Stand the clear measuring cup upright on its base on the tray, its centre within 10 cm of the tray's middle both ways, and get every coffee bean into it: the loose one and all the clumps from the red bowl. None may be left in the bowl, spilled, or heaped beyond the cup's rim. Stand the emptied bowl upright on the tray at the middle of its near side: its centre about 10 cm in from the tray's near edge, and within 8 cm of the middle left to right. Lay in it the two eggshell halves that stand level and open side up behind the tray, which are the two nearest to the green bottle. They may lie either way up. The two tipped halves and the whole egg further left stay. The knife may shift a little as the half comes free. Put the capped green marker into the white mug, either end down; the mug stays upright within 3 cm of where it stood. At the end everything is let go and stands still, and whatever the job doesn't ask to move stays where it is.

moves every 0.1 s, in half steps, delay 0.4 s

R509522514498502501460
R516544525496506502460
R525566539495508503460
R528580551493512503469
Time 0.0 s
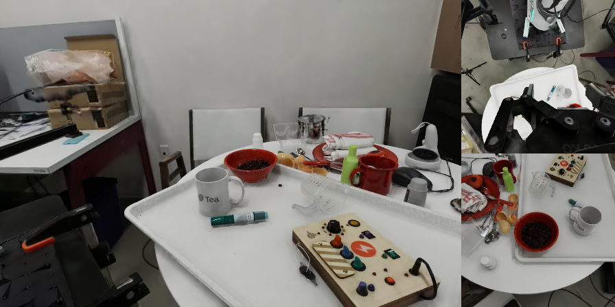C523 R484454319468595504450480584083e395392275

R529584557494512505478
R530584559495514504488
R532582558495514504500
R532580558495516504500
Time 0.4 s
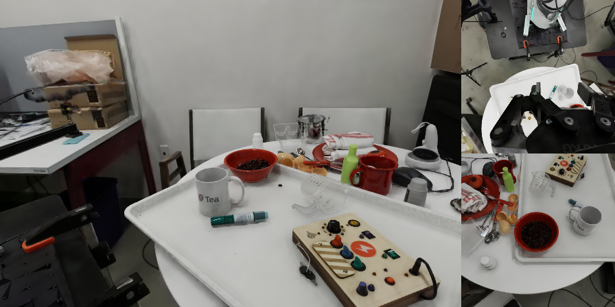C523 R487462322467595502451481585053e398391277

R532578558495516504500
R532578558495514503500
R534580559495514503500
R526556545496512502500
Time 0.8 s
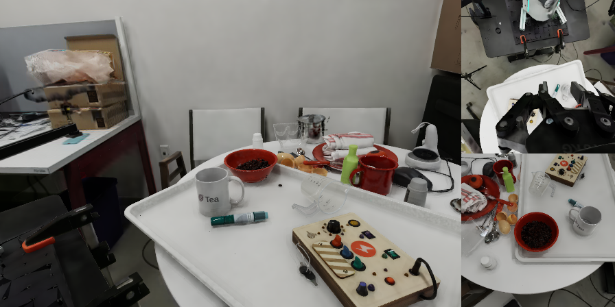C523 R491475329465594501456483588041e406390283

R526556545495512504500
R529556548497514504500
R537564555496514502500
R533548546496512502500
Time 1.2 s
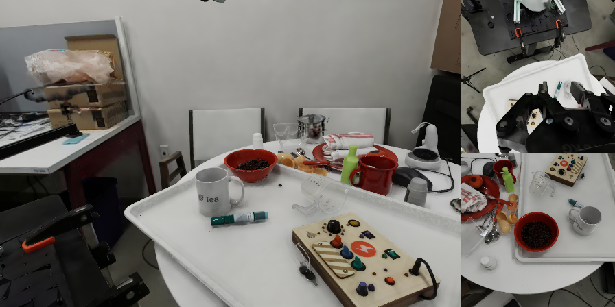C523 R495486336464593499460485591041e414389289

R536552549495512503500
R541556554495512503500
R544564561495514503500
R537552551496512502500
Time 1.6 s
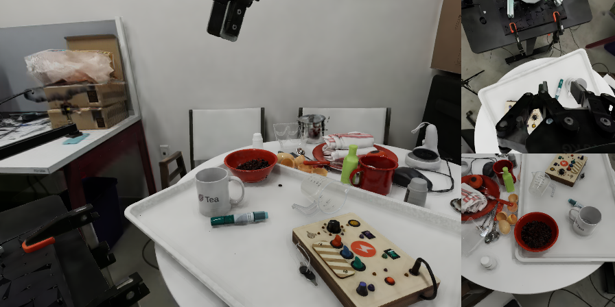C523 R498496341462593499464486592041e421389295

R538556553495512504500
R541558554495512504500
R546566560495514503500
R539552550496512502500
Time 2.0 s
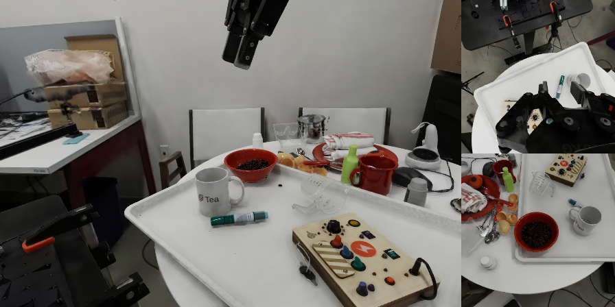C523 R502504347461592498468488594041e429391301

R538558553495512503500
R539562555495512503500
R542570560495514503500
R534554548496512502500
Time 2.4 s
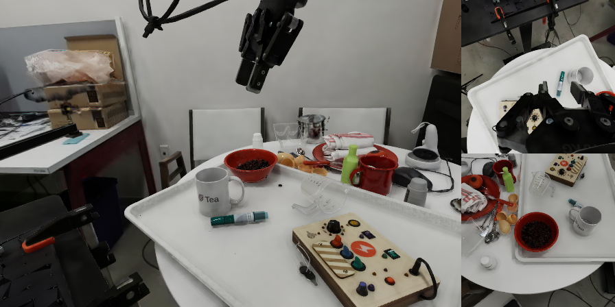C523 R506514353459591497472490596041e437395308

R535558550495512503500
R535562552495514503500
R538568557495514503500
R540578561495514503500
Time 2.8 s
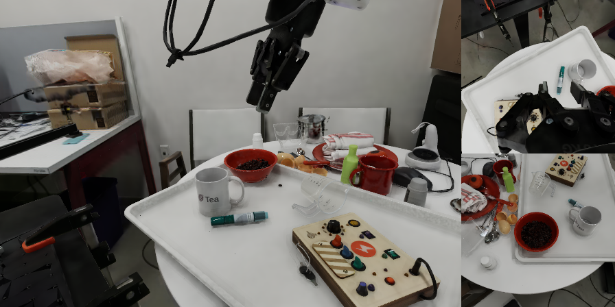C523 R510523359458591497476492597041e445399315

R541584563495514503500
R541586563495516503500
R537590560495514503500
R532592558495514503500
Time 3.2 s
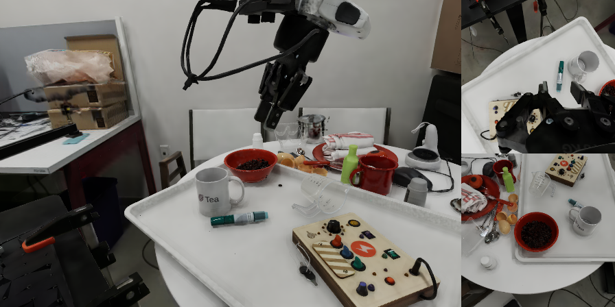C523 R513532364456590496480495598041e452406322

R528592555495514503500
R516592548495512503500
R508586540496512502500
R503578534498510501500
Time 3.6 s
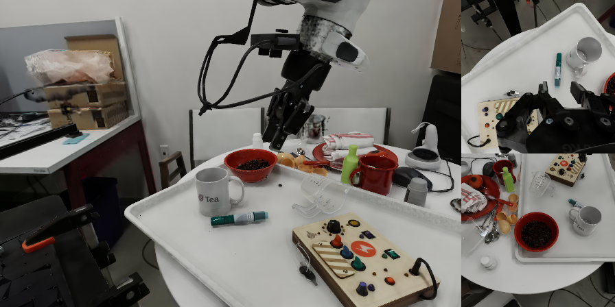C523 R517545371454589496485497599041e460415328

R500564529498508501500
R503542525500508500500
R501532522499508498500
R500524520501508497500
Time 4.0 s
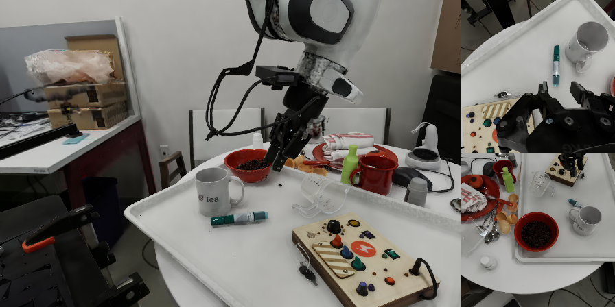C523 R517559375453588495488499599041e465424334

R499522516501506497500
R496520515
R495520513
R494518512
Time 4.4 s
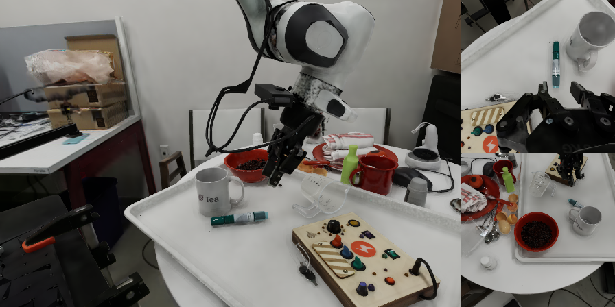C523 R516565376452588495489500599041e467428336

R494518510
R494516510500506500500
R495510509
R498506510
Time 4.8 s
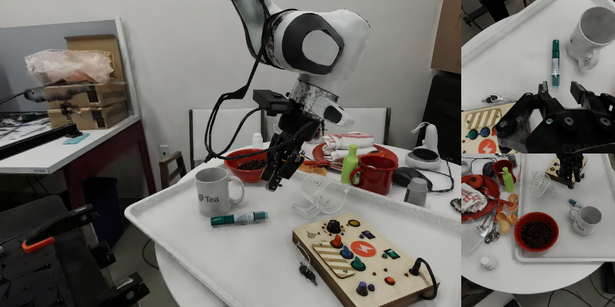C523 R515568377453588495489500599041e467430337

R501502511502506499500
R501500511502506499500
R501500511
R501500511
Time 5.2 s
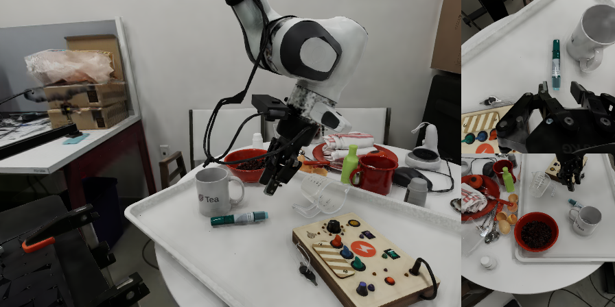C523 R514570376452588494489500599041e467431337

R502500508
R501500506
hold
hold
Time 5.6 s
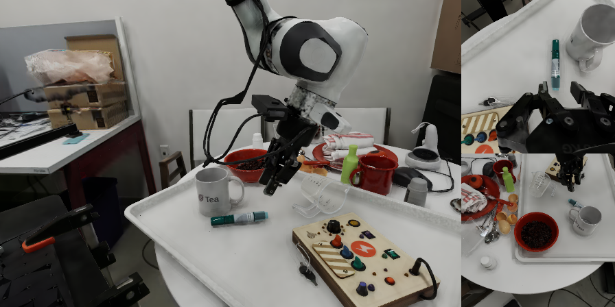C523 R514570377452588496490500600041e468431337

hold
hold
hold
R490524502
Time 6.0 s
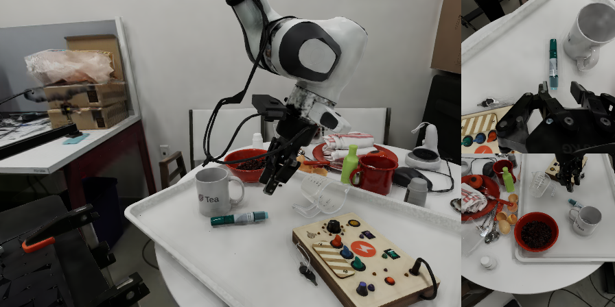C523 R514570378452588496492500600041e468431337

R482550504
R469574504499498498500
R457590498
R458584495
R463568493
R471552494
R480534494
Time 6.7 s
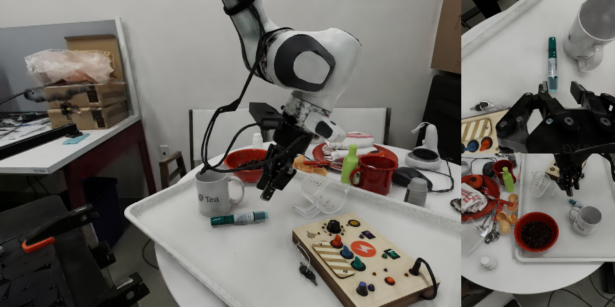C523 R511578379453588497492500600041e468434339

R485524496
R489512496
R494506496
R494502496
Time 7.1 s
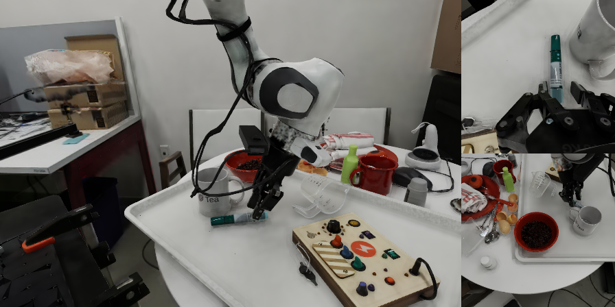C523 R506588379453588496492501600041e469439341

R496500495
R496500495
R496500495
R496500495503496501460
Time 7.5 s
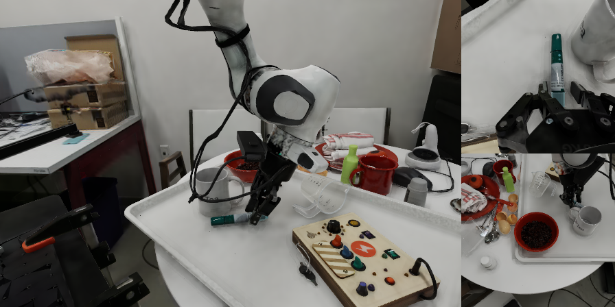C523 R505590379453588496493501600041e470440342

R496498497503496501460
R496498497501498502463
R499496498500498500472
R511476499500498500478
R521456501500500500478
R537418503500500500478
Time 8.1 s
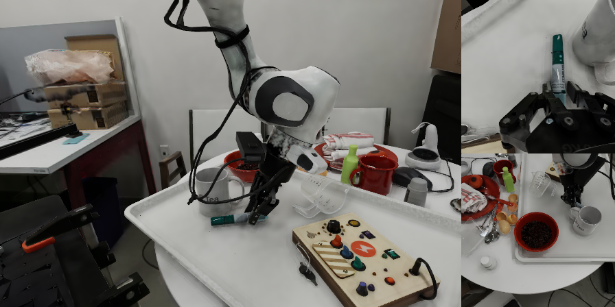C523 R505590378453588496492500600023e470440342

R549386501
R539360497
R525346493
R510362489495498503490
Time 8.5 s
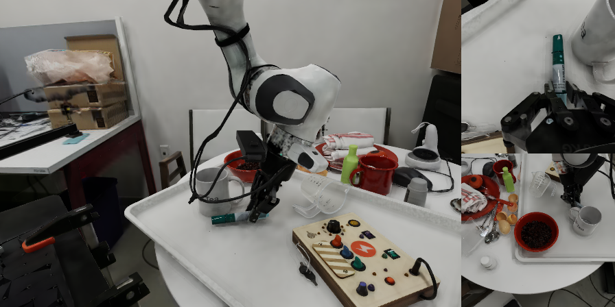C523 R507588379454589497491499600023e469438341

R500382482493498503490
R493424477490498502490
R491458476490500502490
R493482475489500501490
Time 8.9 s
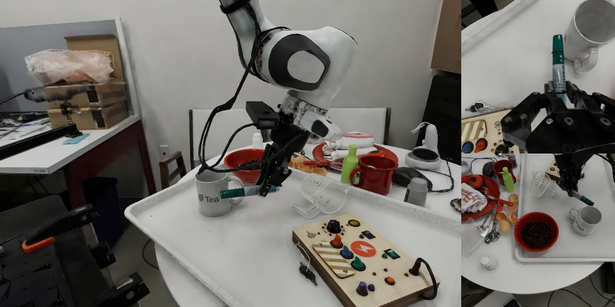C523 R513569382453589500492496600023e466430338

R493490477489500501490
R497492479489500501490
R500490480489500501490
R499488485491502500490
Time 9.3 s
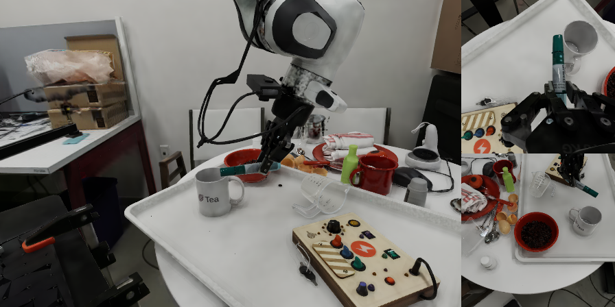C523 R512561381453588500491495599023e464424335

R500488491494502501490
R500490496
R500494500
hold
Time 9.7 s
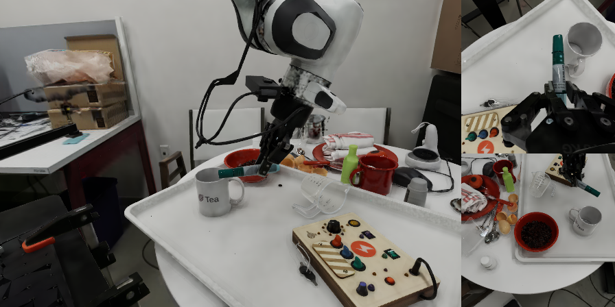C523 R512561379453588497491498600023e463424335

hold
hold
R500504500
R500504500
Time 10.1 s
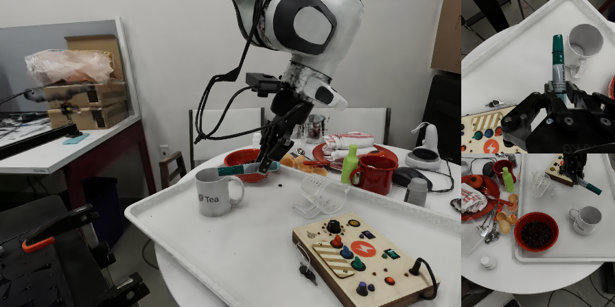C523 R512559379452588496491500600023e463423335

R500504500
R500504500
R500504500
R500504500
R500502509505492497490
R499500516511484495490
R495496527521472492490
R493492537528464489490
R487488539533458486490
R484482541536456487490
R481476540538454487490
R480474538540456486490
